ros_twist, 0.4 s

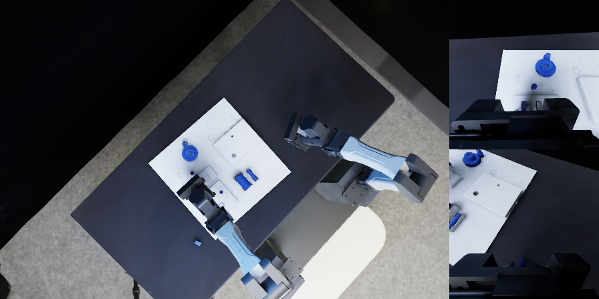R 302 -202 34, 52 19 -83, 34 -94 0, 36. L 453 189 28, 68 -8 -73, -11 -99 0, 26. Camera 402 99 1428, 5 -6 -100, -75 -66 0

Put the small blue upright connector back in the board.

right_twist: {linear: {x: 0.001, y: 0.000, z: 0.001}, angular: {x: 0.00, y: 0.00, z: 0.00}}
right_gripper: {position: 0.036}
left_twist: {linear: {x: 0.002, y: 0.002, z: 0.001}, angular: {x: 0.00, y: -0.07, z: 0.02}}
left_gripper: {position: 0.026}
